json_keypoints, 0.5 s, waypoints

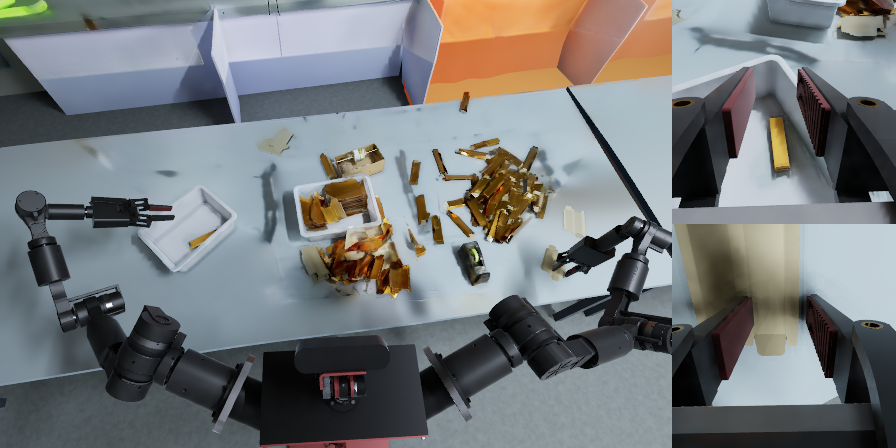R 345 -861 19, 1 3 -100, -51 -86 -3, 40. L 534 553 239, 28 -78 -56, -94 -34 0, 30. Camera -120 15 1313, 48 -2 -88, -5 -100 0
{"right": {"points": [343.6, -864.2, 138.7, 359.8, -835.3, 19.5, 329.3, -887.0, 18.0]}, "left": {"points": [500.8, 646.3, 306.9, 510.8, 544.6, 239.1, 558.1, 561.6, 239.2]}}

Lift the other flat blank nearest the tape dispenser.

{"right": {"points": [344.7, -864.6, 134.1, 360.6, -834.9, 14.9, 329.4, -887.6, 13.4]}, "left": {"points": [500.7, 645.2, 305.6, 510.9, 543.7, 237.9, 557.1, 560.3, 237.8]}}
